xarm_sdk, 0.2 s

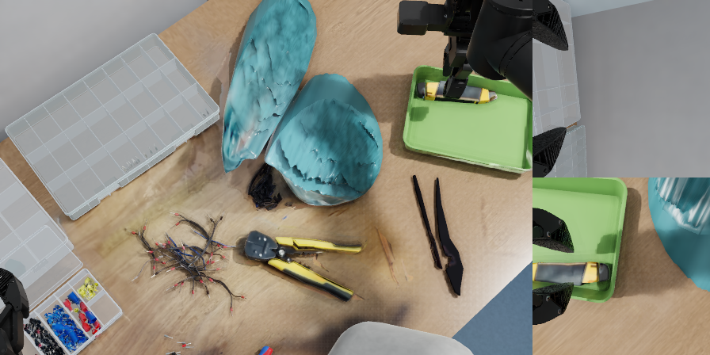R 411 -619 58, 2 -1 -100, 70 -71 2, 39. L 595 228 231, 96 -14 -26, -14 -99 0, 92. Camera 153 45 1126, 29 -25 -92, -65 -76 0
right.set_servo_cartesian([411.3, -619.2, 57.8, 178.7, -0.2, 44.6])
right.set_gripper_position(358)
left.set_servo_cartesian([595.0, 228.2, 230.6, -179.9, -75.0, -8.4])
left.set_gripper_position(850)

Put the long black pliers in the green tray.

right.set_servo_cartesian([399.8, -604.9, 75.3, 179.5, -0.3, 52.8])
right.set_gripper_position(356)
